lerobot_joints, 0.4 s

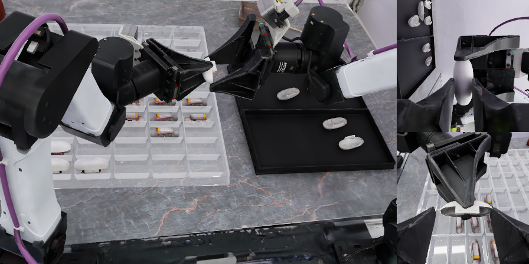R joints 25 101 46 51 -64 -1, 301 8 179, 1 100 -1, 100 -1 -3, 70. L joints -26 96 28 66 29 -88, 309 28 174, 57 -82 -3, 1 -3 100, 22. Camera -266 190 713, 61 -20 -77, -12 -98 16
{"right_j1.pos": 25.3, "right_j2.pos": 100.6, "right_j3.pos": 46.3, "right_j4.pos": 51.4, "right_j5.pos": -64.1, "right_j6.pos": -1.0, "right_grip.pos": 81, "left_j1.pos": -26.2, "left_j2.pos": 95.7, "left_j3.pos": 27.8, "left_j4.pos": 65.7, "left_j5.pos": 28.9, "left_j6.pos": -88.0, "left_grip.pos": 25}

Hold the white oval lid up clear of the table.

{"right_j1.pos": 23.3, "right_j2.pos": 97.8, "right_j3.pos": 46.5, "right_j4.pos": 43.2, "right_j5.pos": -65.9, "right_j6.pos": -6.3, "right_grip.pos": 81, "left_j1.pos": -15.0, "left_j2.pos": 93.0, "left_j3.pos": 25.2, "left_j4.pos": 65.9, "left_j5.pos": 30.5, "left_j6.pos": -88.7, "left_grip.pos": 0}
